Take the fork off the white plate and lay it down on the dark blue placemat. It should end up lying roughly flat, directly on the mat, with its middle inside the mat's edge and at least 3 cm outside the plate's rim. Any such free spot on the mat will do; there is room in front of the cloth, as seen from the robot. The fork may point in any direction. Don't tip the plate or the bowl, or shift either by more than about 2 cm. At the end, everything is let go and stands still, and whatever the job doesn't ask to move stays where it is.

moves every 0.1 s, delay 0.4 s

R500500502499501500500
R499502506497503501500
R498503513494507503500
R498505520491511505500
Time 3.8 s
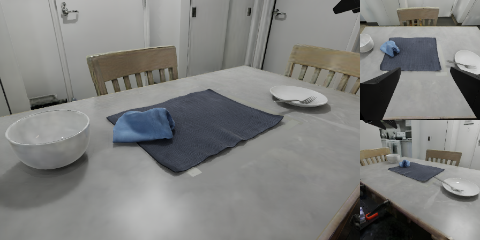C527 R571499363452565559577498564086

R497507527489515507500
R497512533487518507500
R499516538485521508500
R500519541484524509500
R502523545484526510500
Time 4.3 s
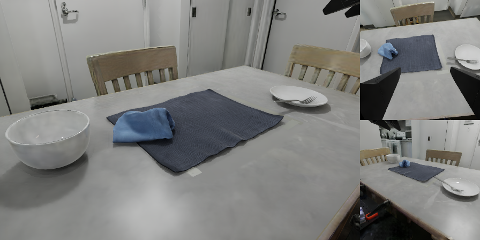C527 R570502371457569558585509552086

R504528547484527510500
R508533548483529510500
R511537547484530509500
R514540546485531509500
R515544544485530509500
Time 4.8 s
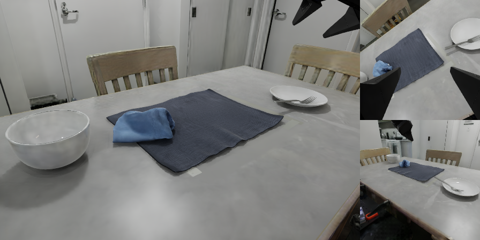C527 R570513392469579553595531508086

R517543540486529509500
R519543535488528508500
R519542530490526507500
R518539525491524506500
R517534521492521505500
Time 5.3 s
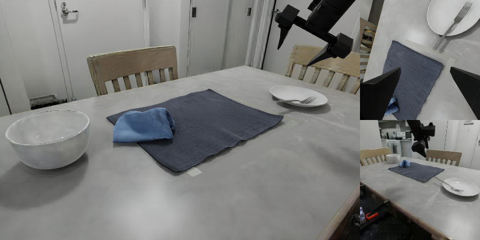C527 R577534414483589543578538451086

R514528516494517504500
R511521512496513503500
R506513506497507501500
R502504503499503500500
hold
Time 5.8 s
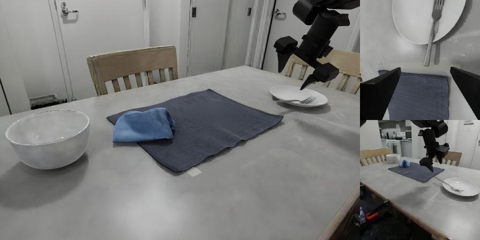C527 R586553426490594534549534420086

hold
hold
hold
hold
hold
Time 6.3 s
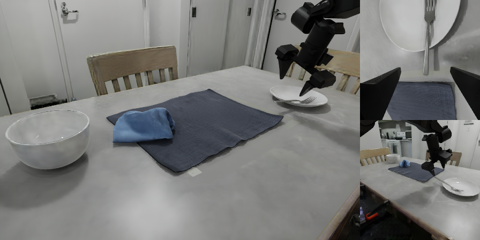C527 R588556427492594532543533416086

hold
R500505502501500500460
R501511502500500500460
R502515502500500500463
R502514502500499500484
R501514503500499500505
R500513503
R500513503
R500513503
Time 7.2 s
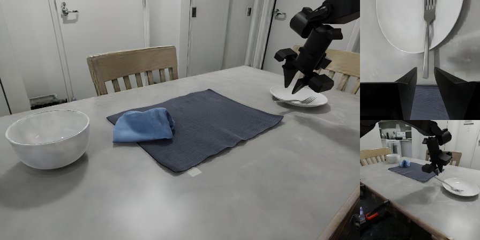C527 R589561428492594533543533416034

R500514504
R499513504
R499510504
R498508503
R499505503
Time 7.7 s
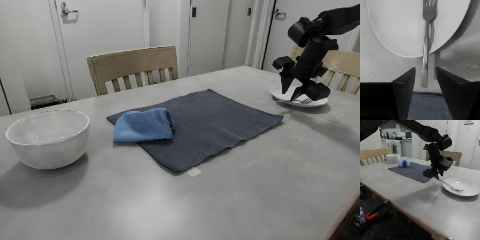C527 R589568430492594533544533416035

R499504502
R499502501500500500466
R499500500500499500466
R500500500500499500481
R500500500500500501491
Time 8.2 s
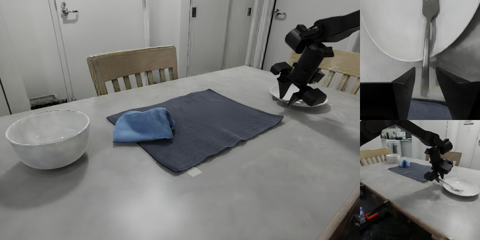C527 R589572431492594533544533416035

R499501499500500500491
R500501500500500500491
R500494500
R500488500
R498481498
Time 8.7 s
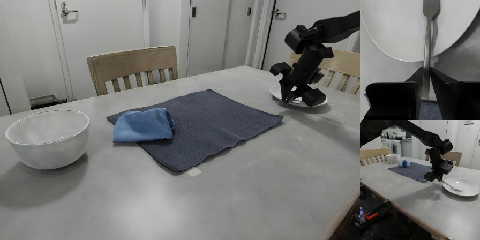C527 R589572431492594533544533417010

R496476497
R489475491
R484475487
R488486491
R496495497
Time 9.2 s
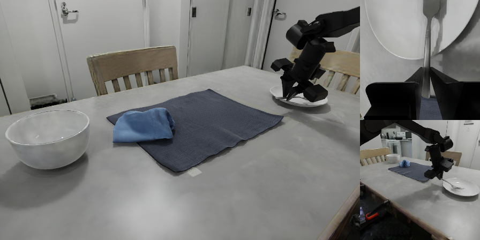C527 R588566430492594533544533417010

hold
hold
hold
R491502496499499500491
R468506486498498499491
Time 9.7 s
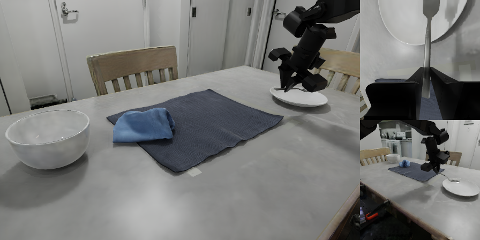C527 R584559427491594533544533416010

R438512470498495498491
R416515453498493496491
R408519439497492495491
R412518432498492495491
R425517431500492495491
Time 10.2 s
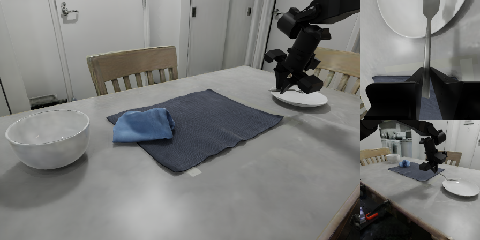C527 R572561422492595531547531417010

R444513440501493496491
R468508462500497498491
R488503486
hold
hold
